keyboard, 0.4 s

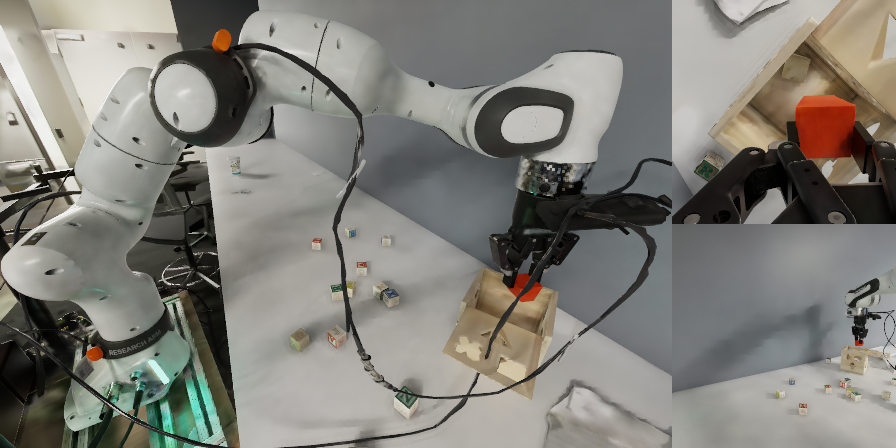R 321 319 392, 1 100 -3, -100 1 -7, 41. Camera 513, -2 45 89, 100 4 0

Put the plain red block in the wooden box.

> w1 x40
